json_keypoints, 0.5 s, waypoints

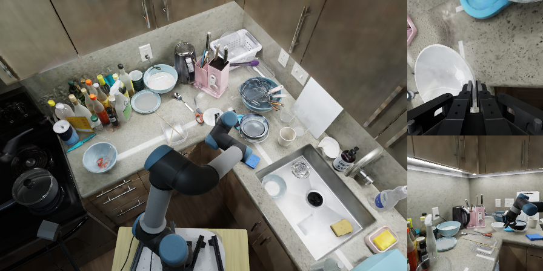R 672 -203 104, 43 15 -89, -84 -30 -46, 5. Camera -182 -126 1450, 51 0 -86, 0 -100 0
{"arm": {"points": [620.4, -221.9, 210.4, 682.4, -199.6, 109.3, 661.2, -207.3, 97.8]}}

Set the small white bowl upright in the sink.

{"arm": {"points": [467.9, -350.3, 232.1, 527.6, -328.8, 129.8, 510.9, -334.9, 120.7]}}
